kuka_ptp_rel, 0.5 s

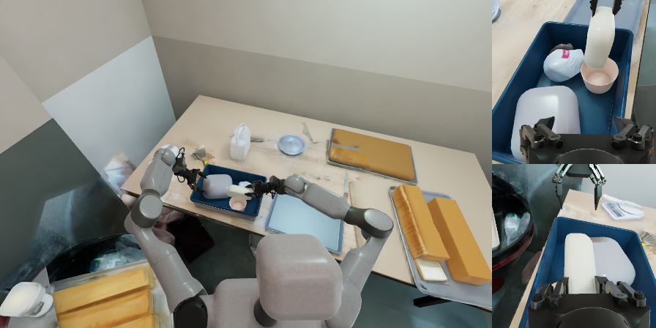R joints 34 45 -72 92 66 -20 -30, 575 49 202, 26 76 -59, 96 -18 19, 38. L joints 129 56 -67 -44 -75 -14 79, 624 270 197, 3 -60 -80, -100 2 -5, 89. Camera -73 71 1213, 64 -3 -77, -2 -100 2

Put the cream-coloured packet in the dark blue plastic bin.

R: PTP_REL {A1 4.73, A2 29.20, A3 -4.48, A4 -29.30, A5 6.56, A6 -10.47, A7 -14.53}
R: GRIP(0.3)
